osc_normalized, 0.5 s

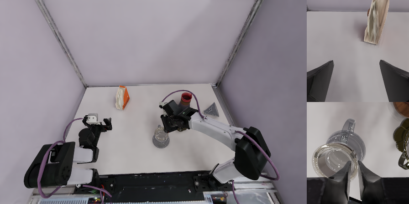R 260 -76 111, 39 31 -87, 41 -90 -14, 13. L 341 315 113, 100 -2 -4, -2 -100 3, 86. Camera -118 1 808, 65 0 -76, -2 -100 -1

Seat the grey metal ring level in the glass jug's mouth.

[0.003, -0.005, -0.005, 0.008, 0.007, -0.014, 0.36, 0.000, 0.000, 0.000, 0.000, 0.000, 0.000, -1.00]
